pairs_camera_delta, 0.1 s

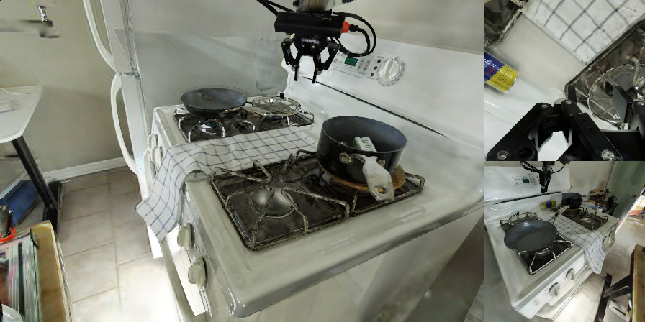R 170 -223 679, 6 69 72, -91 -26 33, 44. Camera 348, 4 -85 -53

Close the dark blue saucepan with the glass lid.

position x=-11 y=-12 z=+33 rotation rx=+1.6 ry=+5.0 rz=+1.5 grip=+1
